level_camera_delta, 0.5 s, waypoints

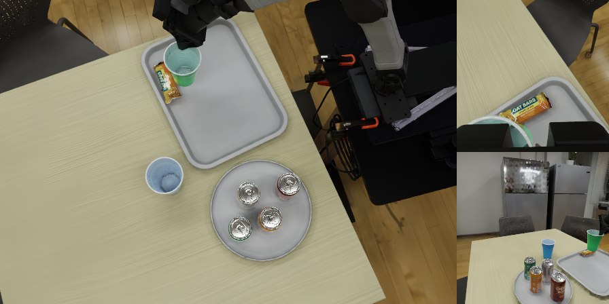R -120 925 518, -66 75 -2, 8 10 99, 6. Camera 1104, -1 97 25, 100 1 0

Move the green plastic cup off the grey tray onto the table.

R424506365495514498497
